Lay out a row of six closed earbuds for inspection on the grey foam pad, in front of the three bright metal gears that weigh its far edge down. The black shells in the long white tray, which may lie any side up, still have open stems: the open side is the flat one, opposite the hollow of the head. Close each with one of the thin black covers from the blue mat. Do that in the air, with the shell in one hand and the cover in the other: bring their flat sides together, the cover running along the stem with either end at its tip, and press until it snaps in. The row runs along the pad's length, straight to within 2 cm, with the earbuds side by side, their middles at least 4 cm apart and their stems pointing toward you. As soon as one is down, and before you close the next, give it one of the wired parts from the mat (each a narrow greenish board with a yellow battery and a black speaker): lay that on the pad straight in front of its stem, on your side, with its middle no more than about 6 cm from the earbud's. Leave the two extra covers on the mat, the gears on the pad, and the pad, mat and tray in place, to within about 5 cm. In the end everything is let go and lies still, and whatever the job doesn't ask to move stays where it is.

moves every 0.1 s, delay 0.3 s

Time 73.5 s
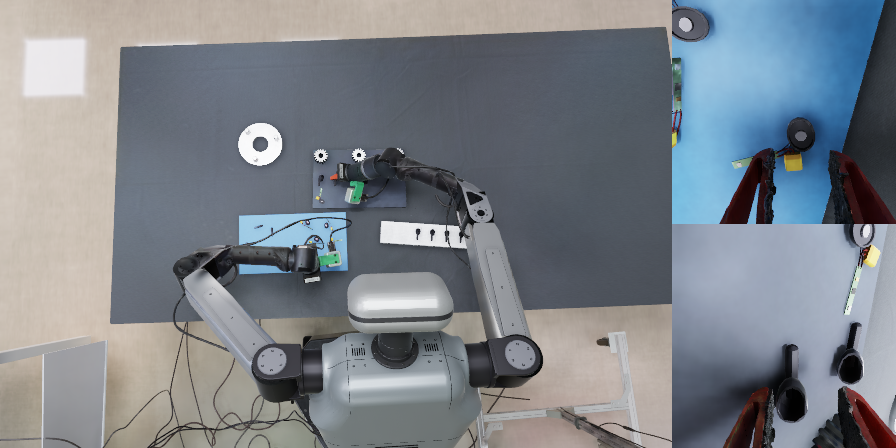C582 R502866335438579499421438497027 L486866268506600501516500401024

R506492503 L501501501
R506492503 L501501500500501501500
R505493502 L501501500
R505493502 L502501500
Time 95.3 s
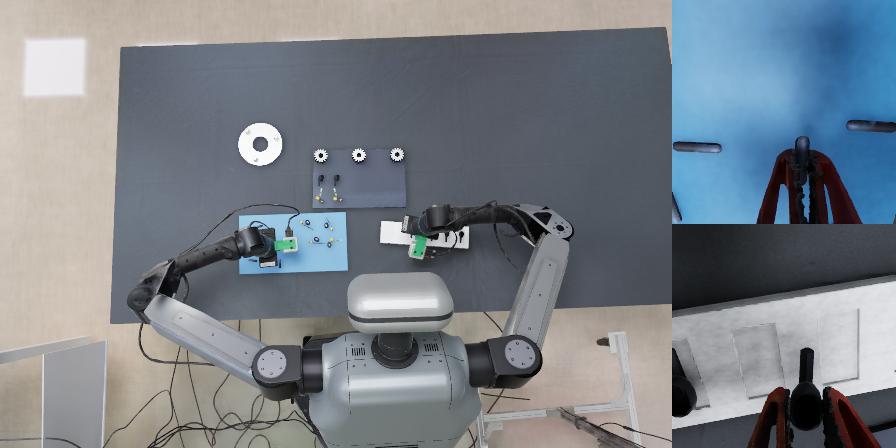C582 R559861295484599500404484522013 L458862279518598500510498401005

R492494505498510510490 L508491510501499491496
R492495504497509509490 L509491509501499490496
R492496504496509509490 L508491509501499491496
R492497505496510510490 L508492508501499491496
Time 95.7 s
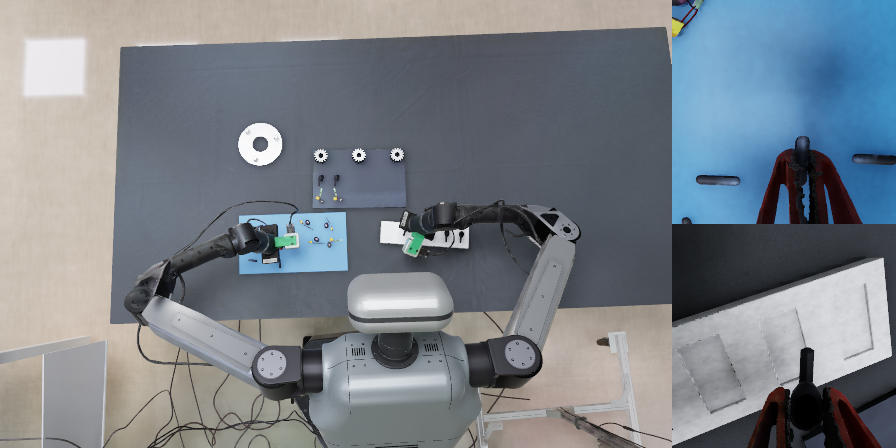C582 R554859296469595500411471535013 L463860281531595501510497401005

R492497505496509509490 L509492509501500491496
R493499504495509509490 L509492508501500491496
R491498504494509510490 L510492508501499490496
R492498504494509509490 L511493508500499490496
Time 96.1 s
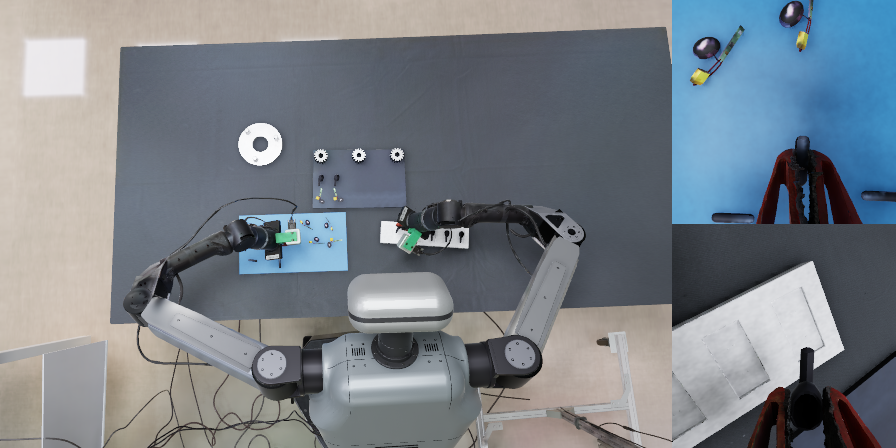C582 R548857298453588499422460548013 L468858285545589502509498400005

R492498504494509509490 L510494507500499491496
R492499503494508510490 L511494507500500491496
R492499503493508509490 L513493506500501490496
R493499504492509509490 L513493507500500490496
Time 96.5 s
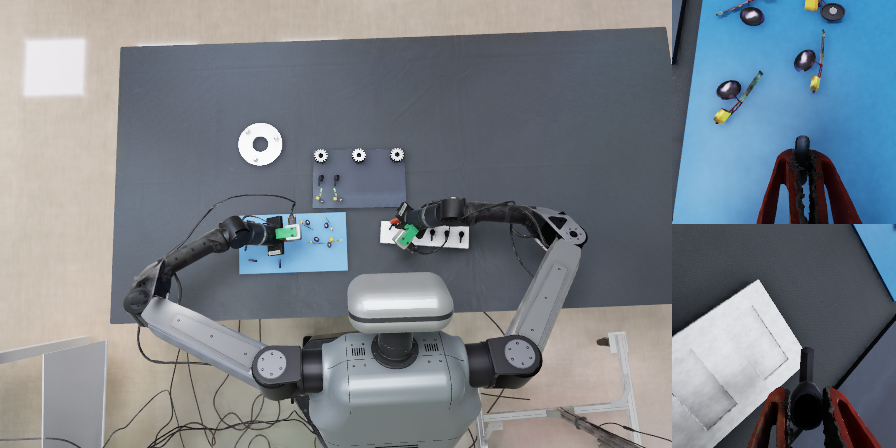C582 R544856299442582498433454559013 L471856288556583503509498400005

R491498504493508510490 L513494506500500490496
R491499503493507509490 L513494506500500490496
R491499503492507509490 L513494506500500490496
R490498504492507510490 L513494507500500490496
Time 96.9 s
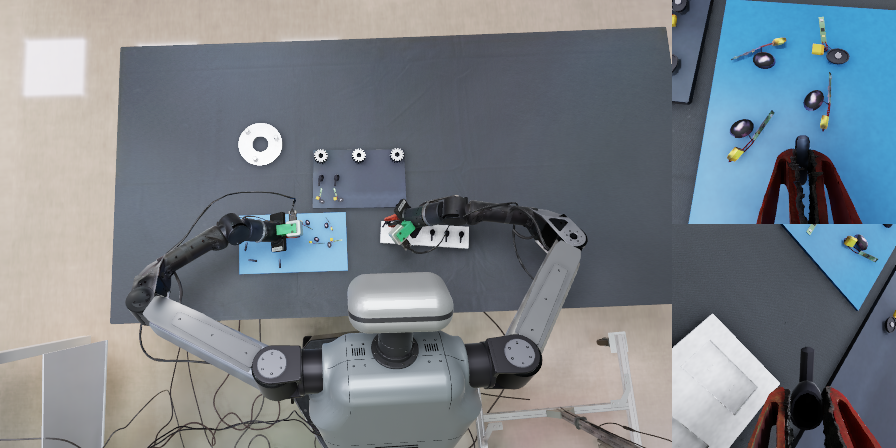C582 R539854300431572498447452570013 L477854290567574503507498400005

R490498504492507509490 L513494507500500490496
R490499503491506509490 L513493507500500490496
R488498502491505510490 L513493506500499490496
R489498503491506510490 L513494507500499490496
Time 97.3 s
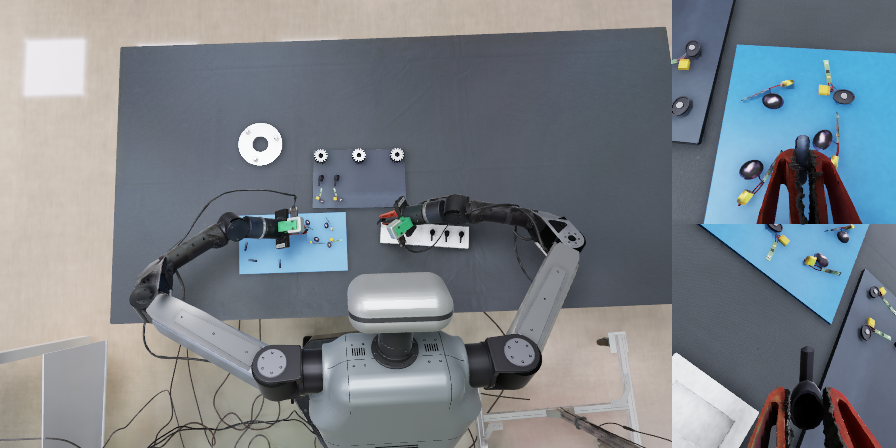C582 R535853302421562498462454580013 L481852293577564503506498400005

R488498503491505510490 L513494506500500490496
R488498503491504509490 L514493507500500490496
R488498503491505509490 L514493507500500490496
R488498503491504510490 L514493507500500490496
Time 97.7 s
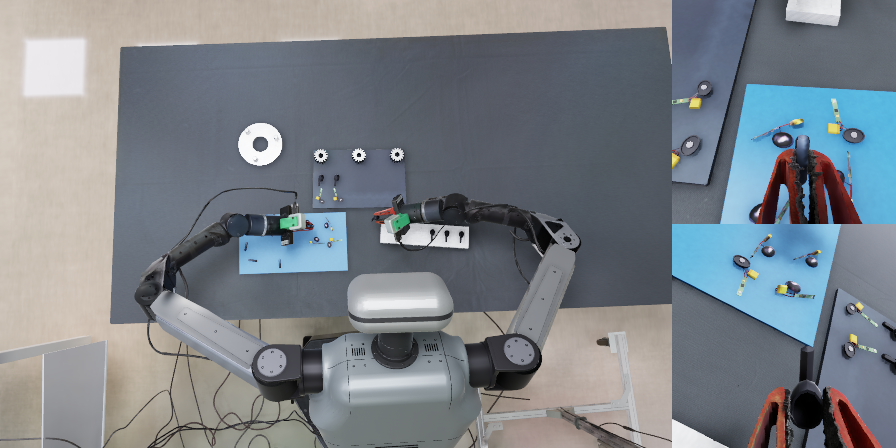C582 R530852303413549496474460588013 L486851295585552504506499400005

R488499502490504510490 L514493507500500490496
R488498503489504510490 L514493506500500490496
R487497502489503510490 L514494506500501490496
R487498503489503509490 L514493506500501490496
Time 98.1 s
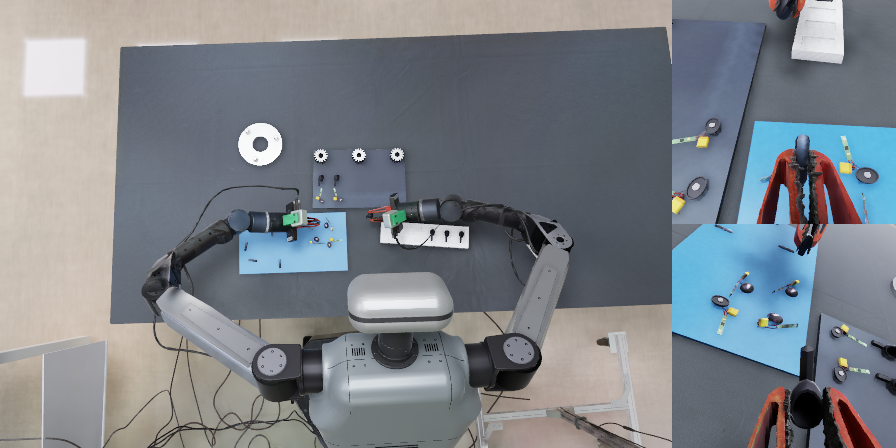C582 R525851304407536496484468593013 L491849298591540505506499400005

R487498502489502509490 L515493506500500490496
R492499500493501506490 L510494504499500493496
R494499499495501505490 L509495503499501494496
R494498500495500505490 L509493505501501493496
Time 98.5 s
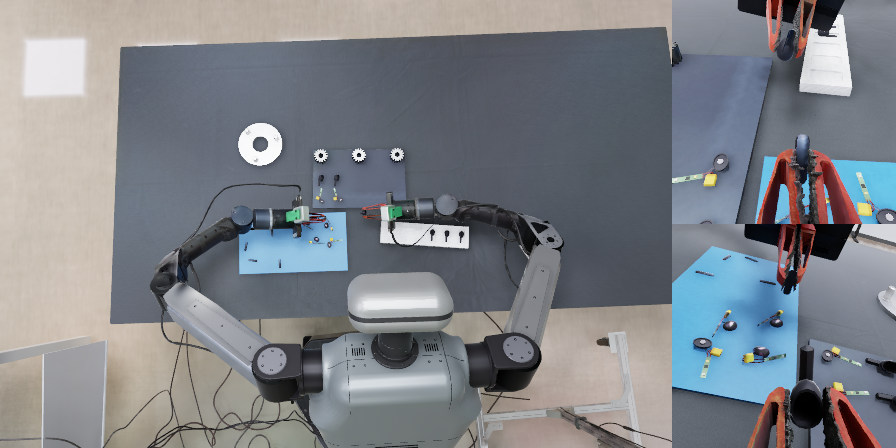C582 R521849306402522496492480598013 L496847301596527506506500400005

R494499500494500504490 L509494504500500493496
R495499500496500503490 L509494503500500493496
R497499499498500503490 L509494503500501494496
R498499500498500502490 L508494504500501494496
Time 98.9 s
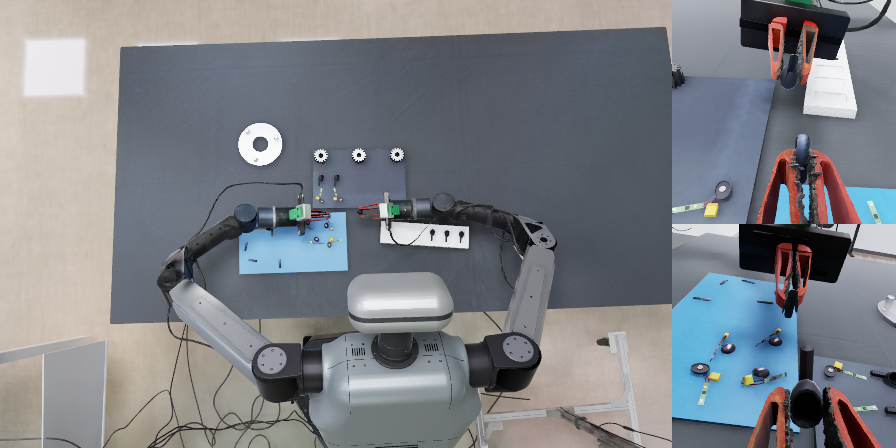C582 R518849306401516496494486599013 L499846302598520505506500400005

R496499500496500503490 L508494504500500494496
R495498500496500504490 L508495503500500495496
R495499499496500504490 L506495502500501496496
R496499499497500503490 L505494502500501496496
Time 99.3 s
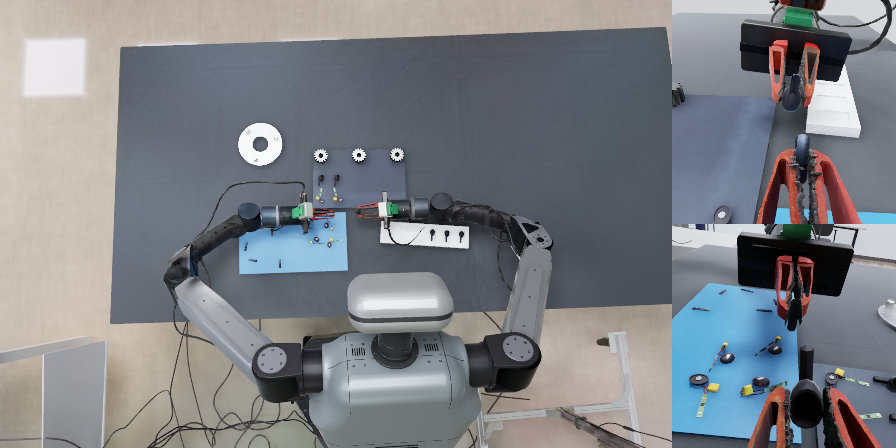C582 R517849307401512496495489599013 L502846304599512505505500400005

R497499500497500503490 L504494502500500497496
R496498500497500503490 L504494502500500497496
R496499500497500503490 L504494502501500496496
R496499499497499503490 L504495502500500496496
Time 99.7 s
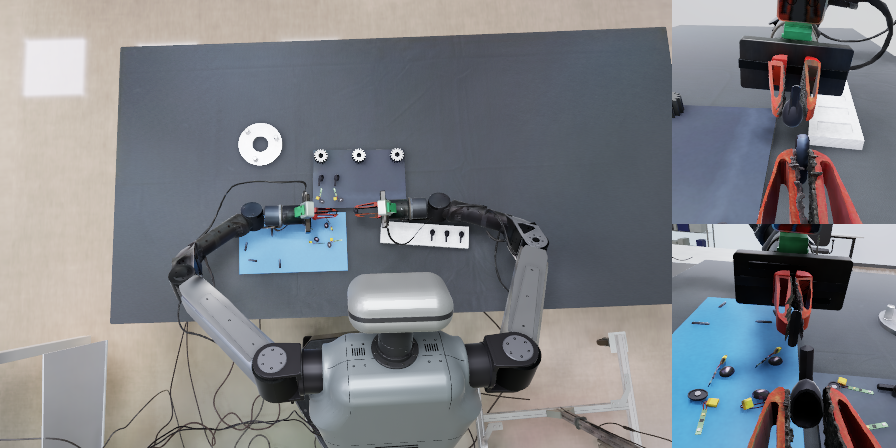C582 R516848307400507496496494600013 L504845304600508505505500400005

R497499499497499503490 L504495502500500497496
R498499500498500502490 L502495502
R497499500498500502490 L502495502500500497496
R497499500497500502490 L503495502500500497496
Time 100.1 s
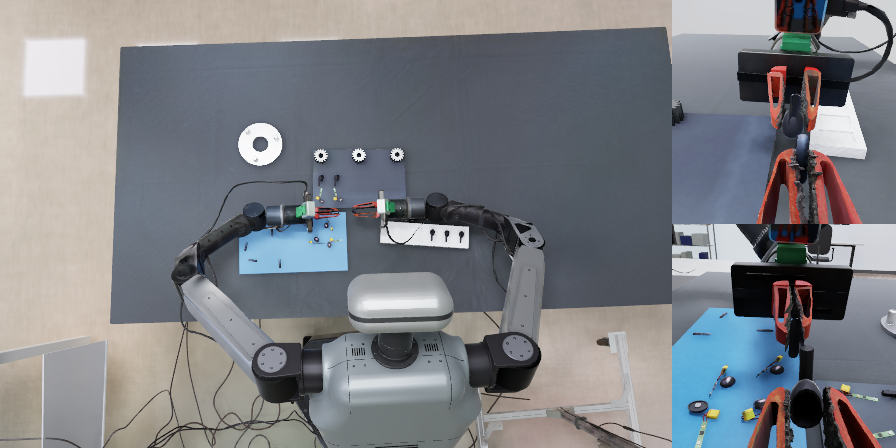C582 R514848307400504496495497600013 L505845304600505505505500400005

R497499499 L503495502
R498499499 L503494502
R498498500 L503495502500500498496
R498498500 L502495502
